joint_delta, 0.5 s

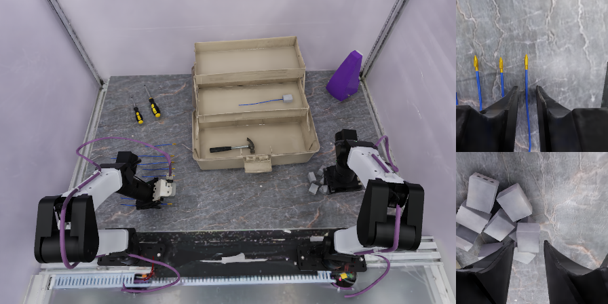R joints -6 82 46 -51 12 80, 223 -328 43, 2 -21 -98, -100 -6 -1, 36. L joints 2 74 29 -45 35 89, 167 241 18, 2 -58 -81, -100 -5 1, 18. Camera -166 -18 943, 50 3 -86, 2 -100 -2

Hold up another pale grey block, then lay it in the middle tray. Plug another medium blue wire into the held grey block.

R500523499509503505464 L502519502507500508482
